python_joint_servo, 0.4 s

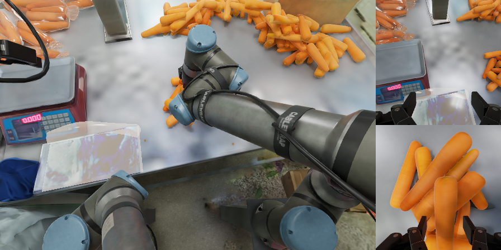R joints -47 -105 -113 -44 89 99, 501 -22 103, 13 6 -99, -82 -55 -14, 62. L joints -46 -54 -110 -85 73 41, 373 364 431, 47 1 -88, 0 -100 -1, 87. Camera 76 1 752, 39 -1 -92, -3 -100 0
right.servo_j([-0.818, -1.828, -1.972, -0.760, 1.550, 1.728])
right.gripper.move(0.062)
left.servo_j([-0.797, -0.942, -1.917, -1.489, 1.269, 0.718])
left.gripper.move(0.087)

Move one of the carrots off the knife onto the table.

right.servo_j([-0.821, -1.856, -1.981, -0.725, 1.551, 1.726])
right.gripper.move(0.058)
